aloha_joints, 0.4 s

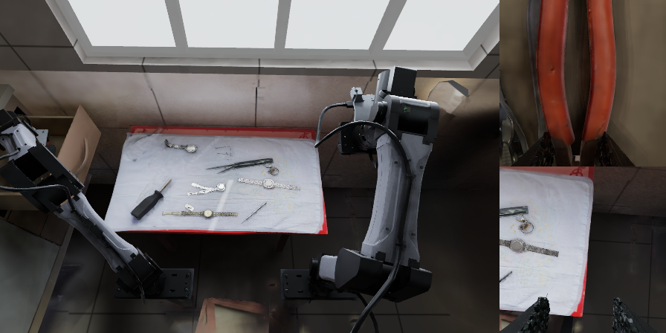R joints -13 77 99 -86 -6 -14, 272 -270 314, 44 2 -90, 3 -100 0, 43. L joints 47 141 123 -50 -9 33, 364 661 46, 13 36 -92, 29 -91 -31, 32. Camera -117 -25 856, 51 -1 -86, 0 -100 1
[0.818, 2.468, 2.138, -0.875, -0.152, 0.575, 0.34, -0.222, 1.347, 1.723, -1.492, -0.111, -0.238, 0.46]

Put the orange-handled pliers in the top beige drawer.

[0.816, 2.462, 2.142, -0.884, -0.153, 0.573, 0.50, -0.222, 1.347, 1.723, -1.492, -0.111, -0.238, 0.46]
